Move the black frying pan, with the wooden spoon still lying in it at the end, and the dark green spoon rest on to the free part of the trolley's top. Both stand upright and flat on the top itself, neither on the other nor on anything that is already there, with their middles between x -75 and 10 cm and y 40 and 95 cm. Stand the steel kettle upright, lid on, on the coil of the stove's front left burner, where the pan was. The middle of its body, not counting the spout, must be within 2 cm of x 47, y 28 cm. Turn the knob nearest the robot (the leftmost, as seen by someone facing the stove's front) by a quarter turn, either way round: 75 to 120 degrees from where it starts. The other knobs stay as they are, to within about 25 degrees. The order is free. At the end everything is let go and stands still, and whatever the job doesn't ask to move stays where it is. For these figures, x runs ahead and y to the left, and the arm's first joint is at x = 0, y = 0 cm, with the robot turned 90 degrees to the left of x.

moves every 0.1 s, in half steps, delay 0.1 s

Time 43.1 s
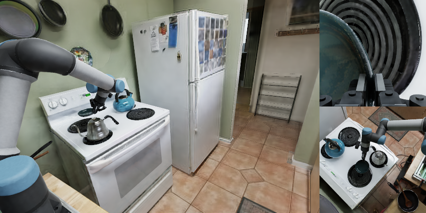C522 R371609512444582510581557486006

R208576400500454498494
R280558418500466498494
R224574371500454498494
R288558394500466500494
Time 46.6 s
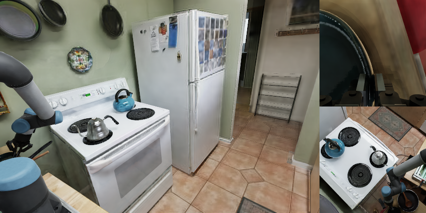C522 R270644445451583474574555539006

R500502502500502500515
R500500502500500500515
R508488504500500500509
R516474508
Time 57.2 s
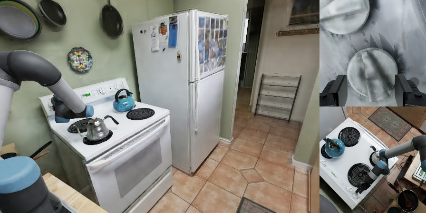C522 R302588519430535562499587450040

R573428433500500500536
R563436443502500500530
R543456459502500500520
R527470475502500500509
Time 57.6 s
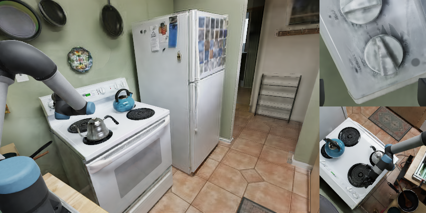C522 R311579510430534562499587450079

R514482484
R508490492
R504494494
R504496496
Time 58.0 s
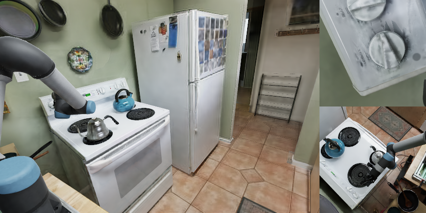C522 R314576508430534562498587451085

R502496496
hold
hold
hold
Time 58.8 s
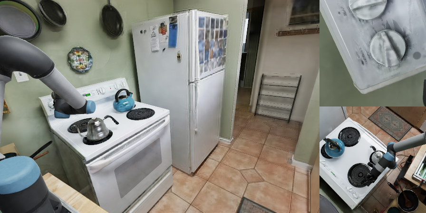C522 R314575507430534562499587451085

hold
hold
hold
hold
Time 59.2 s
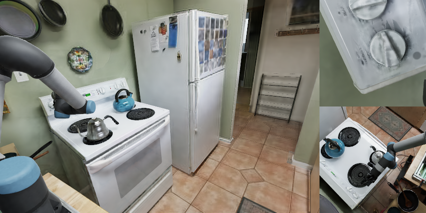C522 R314575507430534562499587451085

hold
hold
hold
hold
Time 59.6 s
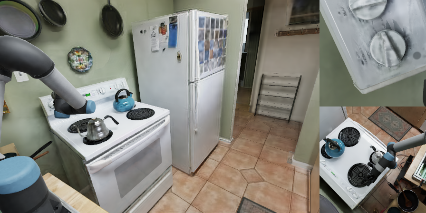C522 R314575507430534562499587451085

done
